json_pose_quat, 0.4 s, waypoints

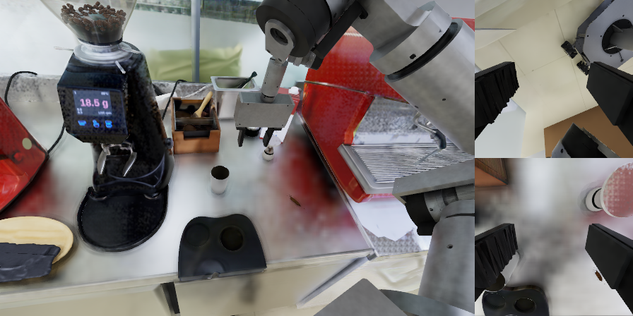R 619 -376 123, 11 -3 -99, -34 -94 -1, 72. L 462 433 94, -20 -5 -98, -68 -72 17, 72. Base. Head -30 48. Camera 209 -25 574, 57 -42 -71, -48 -87 14
{"right": {"position": [0.619, -0.376, 0.123], "rotation": [0.005, 0.984, -0.171, 0.056], "gripper": 0.072}, "left": {"position": [0.462, 0.433, 0.094], "rotation": [0.059, 0.923, -0.372, -0.083], "gripper": 0.072}, "base": [0.000, 0.000, 0.000], "head": [-0.522, 0.836]}

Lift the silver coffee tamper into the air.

{"right": {"position": [0.626, -0.427, 0.125], "rotation": [0.006, 0.960, -0.275, 0.043], "gripper": 0.071}, "left": {"rotation": [0.059, 0.923, -0.372, -0.082]}, "base": [0.000, 0.000, 0.003]}
